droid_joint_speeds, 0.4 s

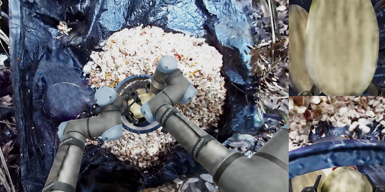R joints -69 -121 -95 -55 101 93, 619 -127 139, -8 17 -98, -95 -30 3, 68. L joints -97 -119 -101 -52 76 64, 572 7 129, -6 -24 -97, -94 -31 13, 76. Camera 344 1 1057, 31 -9 -95, -28 -96 0

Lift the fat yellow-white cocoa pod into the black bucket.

[0.00, -0.03, -0.01, 0.03, 0.00, 0.00, 0.68, 0.00, -0.03, 0.00, 0.04, 0.00, 0.00, 0.58]
